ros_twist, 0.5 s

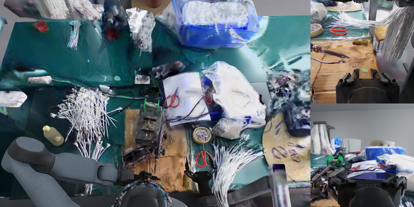R 313 -228 157, 99 7 -10, 7 -100 -1, 103. L 217 -46 10, -3 -78 -62, -100 4 0, 32. Camera 9 -24 1273, 46 -1 -89, -3 -100 0

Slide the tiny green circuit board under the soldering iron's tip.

right_twist: {linear: {x: 0.000, y: 0.000, z: 0.000}, angular: {x: 0.00, y: 0.00, z: 0.00}}
right_gripper: {position: 0.103}
left_twist: {linear: {x: 0.000, y: -0.002, z: -0.006}, angular: {x: 0.01, y: 0.00, z: 0.01}}
left_gripper: {position: 0.000}
